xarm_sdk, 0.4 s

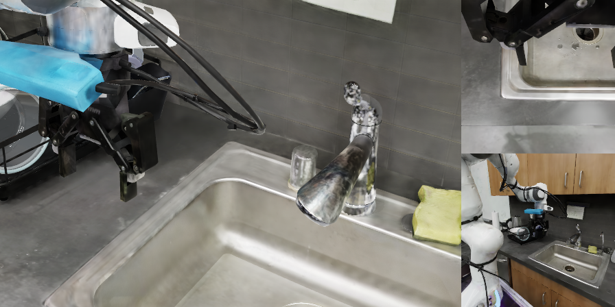R 422 19 228, -14 -2 -99, -1 -100 3, 88. Camera -39 -451 698, 70 45 -55, 54 -84 0
arm.set_servo_cartesian([421.8, 18.9, 227.9, 178.5, 8.1, -0.7])
arm.set_gripper_position(849)

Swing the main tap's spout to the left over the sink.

arm.set_servo_cartesian([484.6, -84.2, 256.9, 174.1, -7.7, 3.2])
